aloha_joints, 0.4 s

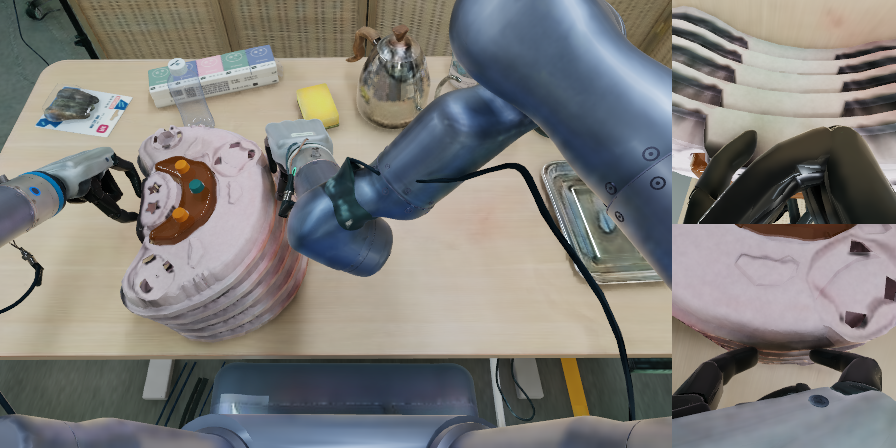R joints 111 -100 8 -88 23 68 -33, 409 100 155, -6 36 -93, 97 26 3, 42, tips 1 95 119, -10 128 142, -19 80 94, -33 81 77, -49 81 65. L joints -24 -58 -21 -111 29 39 29, 374 312 141, 0 -66 -75, 98 15 -12, 38, tips 15 92 117, 36 124 139, 34 77 90, 45 78 69, 61 79 61. Camera 4 4 700, 52 1 -86, 1 -100 -1
[-0.424, -1.017, -0.374, -1.934, 0.503, 0.680, 0.501, 0.39, 0.015, 0.092, 0.117, 0.036, 0.124, 0.139, 0.034, 0.077, 0.090, 0.045, 0.078, 0.069, 0.061, 0.079, 0.061, 1.934, -1.749, 0.147, -1.529, 0.408, 1.194, -0.582, 0.43, 0.001, 0.095, 0.119, -0.010, 0.128, 0.142, -0.019, 0.080, 0.094, -0.033, 0.081, 0.077, -0.049, 0.081, 0.065]

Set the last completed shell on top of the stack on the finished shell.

[-0.392, -1.019, -0.388, -1.918, 0.545, 0.651, 0.473, 0.45, 0.015, 0.093, 0.117, 0.036, 0.124, 0.139, 0.034, 0.077, 0.090, 0.045, 0.078, 0.069, 0.061, 0.079, 0.061, 1.916, -1.732, 0.136, -1.559, 0.388, 1.203, -0.569, 0.41, 0.001, 0.095, 0.119, -0.010, 0.128, 0.143, -0.019, 0.080, 0.094, -0.033, 0.081, 0.077, -0.049, 0.081, 0.065]
